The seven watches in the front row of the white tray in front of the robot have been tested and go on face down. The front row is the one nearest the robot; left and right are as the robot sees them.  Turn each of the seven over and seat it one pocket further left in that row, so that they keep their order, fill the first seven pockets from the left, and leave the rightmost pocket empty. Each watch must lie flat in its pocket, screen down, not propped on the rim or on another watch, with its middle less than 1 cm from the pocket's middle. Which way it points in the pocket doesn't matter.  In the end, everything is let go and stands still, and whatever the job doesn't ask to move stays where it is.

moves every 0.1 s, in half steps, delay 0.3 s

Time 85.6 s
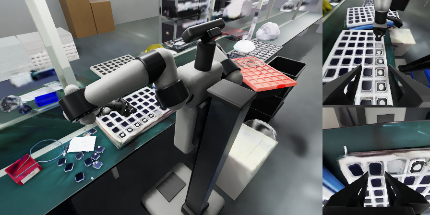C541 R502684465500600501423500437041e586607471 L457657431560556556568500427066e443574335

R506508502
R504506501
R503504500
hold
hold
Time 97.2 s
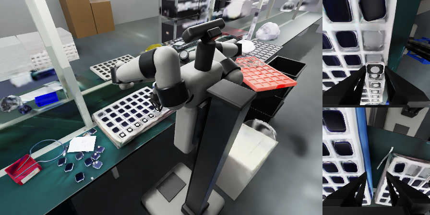C541 R530675491502600501445502416049e597590471 L493683456500600499568499427043e457589401

R495498496 L500504503
R495498496
R497498495
R495496496
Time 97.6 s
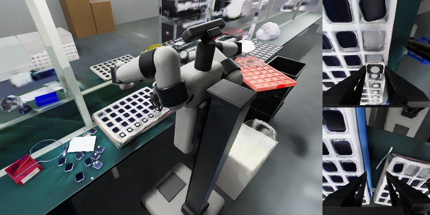C541 R530675491501600501445502416049e596589472 L493684456501600499568499427043e457589401

R497498495
R498500496
R501502496
R500500497
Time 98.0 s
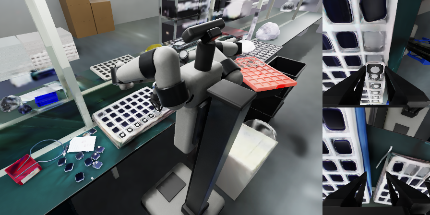C541 R529674491501600501446501416049e596589472 L493684456500600499568499427043e457589401

hold
hold
hold
L498504499
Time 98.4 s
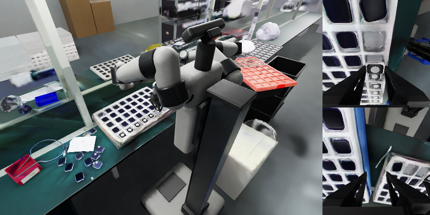C541 R529674490500600501446501416049e596589472 L493684456500600499568499427043e457590401

L498510499
L498516499
L500518500
L503516500
L503514500
L501510498
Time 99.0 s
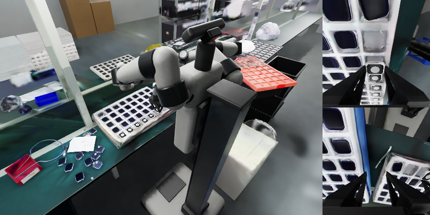C541 R529674490500600501446501416049e596589472 L492687456500600500568500427043e458591402

L501506498
L501502498498498499514
hold
L501496498
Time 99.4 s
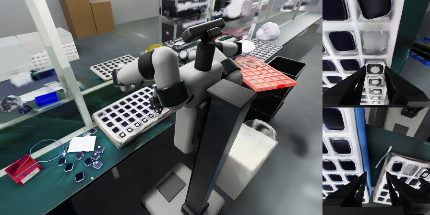C541 R529674490500600501446501416049e596589472 L492689456500600500568500427043e458592402

L500492500500500500496
L499478502
L496466502
L487450495510498487500
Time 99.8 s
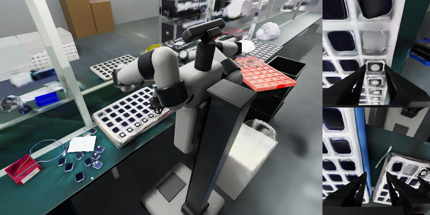C541 R529674490500600501446501416049e596589472 L492689456500600500568500427047e457591401

L475442486523498474500
R481500482500502500490 L451448469524496473500
R461498462500502500490 L437452464521496476500
R461496469500500503495 L450466473512496484500
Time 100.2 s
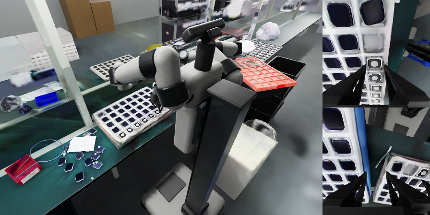C541 R529674490500600501446501416049e596589472 L493681456510599509567500426045e453587395

R461496475 L452472467511498486522
R459500468 L457468464517502478523
R457502464 L446470458515498481513
R462504470500500503500 L438472459515496484500
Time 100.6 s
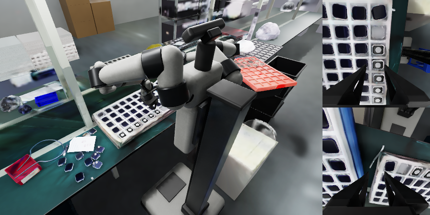C541 R523675485501600501445502417039e594591472 L484673451524594523568501426054e444578376

R467508474 L444470458518498481500
R471512475 L446474458515500481500
R478518480 L445476457515498481500
R484522488e487514500 L450476456516500480500
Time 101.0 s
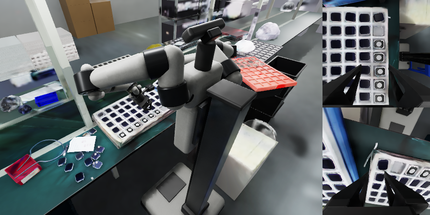C541 R517677479501600501445501417039e591595473 L474667444537586536568501427066e441573359

R491522495e490510500 L452482460512498481500
R499522502 L457486467512498481500e505508451
R500518516501506498500 L469482478514500483500e504512460
R503518512501506498500 L474488477511500486500
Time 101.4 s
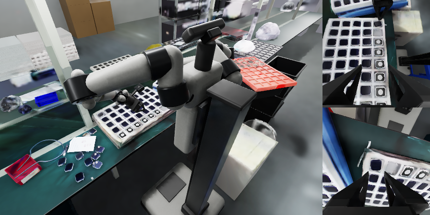C541 R513680474500600500447500415039e589598473 L465662436548575545568500427066e442570345

R503516510 L479494478507500488500
R504514508 L484492488506500492500
R504512508 L491488493506500492500
R504514511 L492486494506500489500
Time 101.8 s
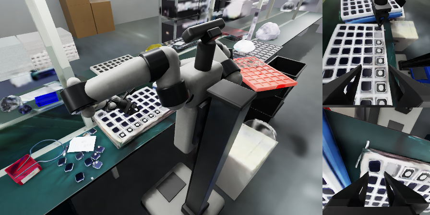C541 R512682475500600501446501416039e588599473 L460660433556565552568500426066e443572339

R504514511 L489488494505500491500
R505514509 L491490493505500494500
R505514509 L492488494505500494500
R505512509 L492490497502500494500
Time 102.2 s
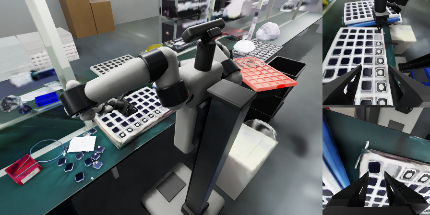C541 R512683475500600502446501416039e588600473 L458658432559560554568500426066e443572337

R503512510 L494492498
R503514510 L497494500
R505512509 L497494500
R505510509 L498494499
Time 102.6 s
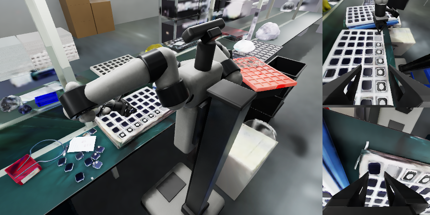C541 R512684475500600502446501416039e588601473 L457657431561557556568500426066e443573337

R504508511 L498494499
R504506511 L500496500
R505506509
R505506509
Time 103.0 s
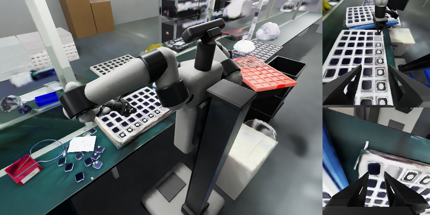C541 R512685475500600501446501416039e587602473 L457657431561557556568500426066e443573337

R503506505
R502504504
hold
hold
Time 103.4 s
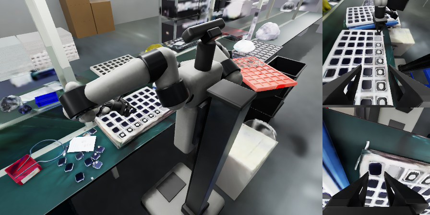C541 R513685475500600501445501416039e587602473 L457657431561556556568500426066e443573336

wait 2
R500506503500504500500
R501512506
R503518502
R501522498
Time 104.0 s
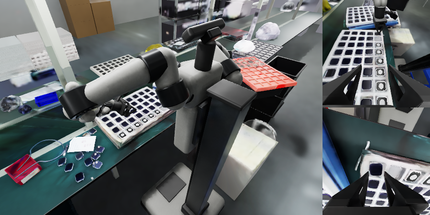C541 R513686476500600502444501417039e587602473 L457657431561556556568500426066e443573336

R501520496
R501518496
R503514500
R503510500
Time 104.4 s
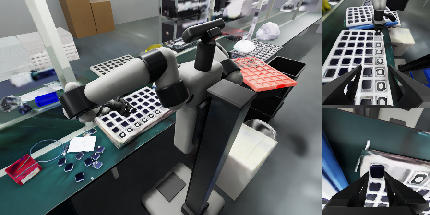C541 R512689477500600502443501418039e587604472 L457657431561556556568500426067e443573336

R503504500500502500461
R504502498500500500461
R503498500498500499464
R498494499498500499464
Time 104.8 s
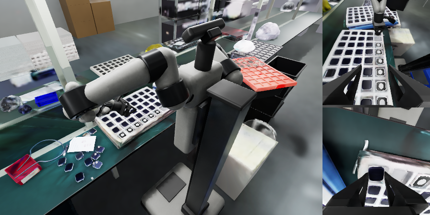C541 R512691477500600501443501418037e587606472 L457657431561556556568500426067e443573336

R500480500501500498464
R503470500
R496454499489498511490 L499494502508500493500
R487446487476500524490 L500486503513498487500
